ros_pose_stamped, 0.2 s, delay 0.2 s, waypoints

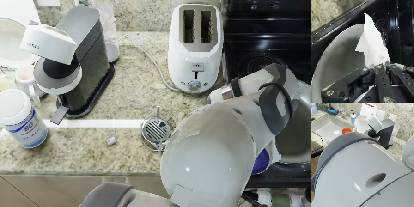R 585 -344 230, 68 -31 -66, 59 -30 75, 6. Camera 138 -52 1047, 50 -2 -87, -3 -100 0
pose: {position: {x: 0.5849, y: -0.3437, z: 0.2296}, orientation: {x: 0.774, y: 0.482, z: 0.228, w: 0.341}}
gripper: {position: 0.0065}

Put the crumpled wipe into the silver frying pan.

pose: {position: {x: 0.5891, y: -0.4007, z: 0.2143}, orientation: {x: 0.806, y: 0.434, z: 0.187, w: 0.356}}
gripper: {position: 0.0003}
